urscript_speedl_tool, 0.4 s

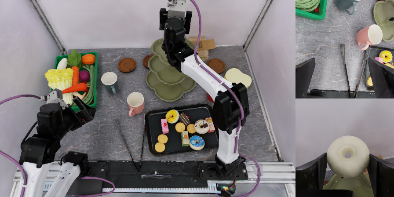R 96 554 709, 22 -8 97, 98 -1 -22, 67. L -288 709 347, 9 55 83, 87 -45 20, 92. Camera 940, -4 86 50, 100 5 0

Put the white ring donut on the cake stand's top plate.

speedl(in_tool([-0.131, 0.002, -0.017, 0.01, -0.05, -0.04]), a=5) # right
rq_move(114) # right
speedl(in_tool([0.000, 0.000, 0.000, 0.00, 0.00, 0.00]), a=5) # left
rq_move(2) # left
